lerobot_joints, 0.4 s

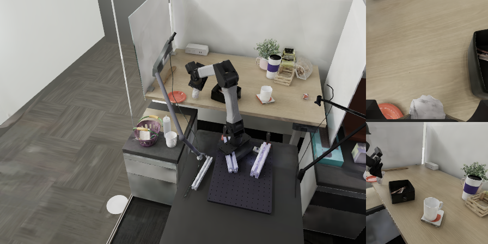R joints -8 112 79 -19 32 51, 465 -129 303, 44 -60 -67, -89 -41 -22, 43. Camera -665 928 1354, 58 -48 -66, -65 -76 -1
{"j1.pos": -8.2, "j2.pos": 111.5, "j3.pos": 78.8, "j4.pos": -19.3, "j5.pos": 32.1, "j6.pos": 51.0, "grip.pos": 58}

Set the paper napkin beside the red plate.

{"j1.pos": -8.2, "j2.pos": 113.4, "j3.pos": 78.9, "j4.pos": -18.7, "j5.pos": 32.0, "j6.pos": 51.5, "grip.pos": 0}
